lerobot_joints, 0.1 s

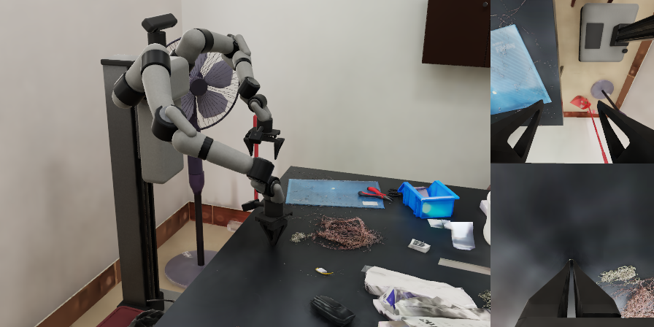R joints -44 41 -50 -69 -53 -49 -56, 466 -253 12, 0 0 -100, 39 92 0, 5. L joints -54 72 -75 -141 -6 57 -58, 300 172 123, -2 -1 -100, -100 2 2, 89. Camera 898 -1726 815, -31 89 -34, 94 33 0
{"right_j1.pos": -44.2, "right_j2.pos": 40.9, "right_j3.pos": -49.8, "right_j4.pos": -68.7, "right_j5.pos": -53.4, "right_j6.pos": -48.9, "right_j7.pos": -56.2, "right_grip.pos": 5, "left_j1.pos": -54.0, "left_j2.pos": 72.2, "left_j3.pos": -75.4, "left_j4.pos": -140.9, "left_j5.pos": -6.5, "left_j6.pos": 57.4, "left_j7.pos": -57.9, "left_grip.pos": 99}

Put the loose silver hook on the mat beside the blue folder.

{"right_j1.pos": -44.5, "right_j2.pos": 41.3, "right_j3.pos": -50.2, "right_j4.pos": -69.4, "right_j5.pos": -52.7, "right_j6.pos": -48.6, "right_j7.pos": -56.7, "right_grip.pos": 2, "left_j1.pos": -54.0, "left_j2.pos": 72.2, "left_j3.pos": -75.4, "left_j4.pos": -140.9, "left_j5.pos": -6.5, "left_j6.pos": 57.4, "left_j7.pos": -57.9, "left_grip.pos": 99}
